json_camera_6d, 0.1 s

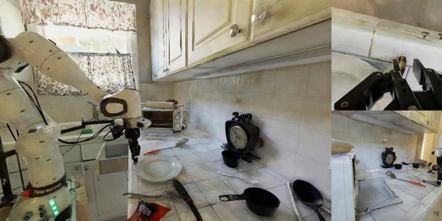R -156 240 674, 2 99 16, -47 -13 87, 26. Camera 368, -2 -99 -15
{"arm": {"position": [-0.156, 0.240, 0.674], "rotation": [-0.880, 0.087, -0.466, -0.474, -0.130, 0.871], "gripper": 0.026}}

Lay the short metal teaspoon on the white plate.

{"arm": {"position": [-0.156, 0.243, 0.675], "rotation": [-0.881, 0.088, -0.464, -0.472, -0.131, 0.872], "gripper": 0.026}}
